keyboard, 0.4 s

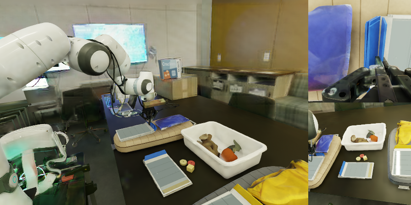R -59 434 940, 0 100 0, -91 0 -41, 4. Camera 546, -2 29 96, 100 7 0

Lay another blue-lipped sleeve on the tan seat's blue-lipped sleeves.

> a1 r22 s2 e1 z22
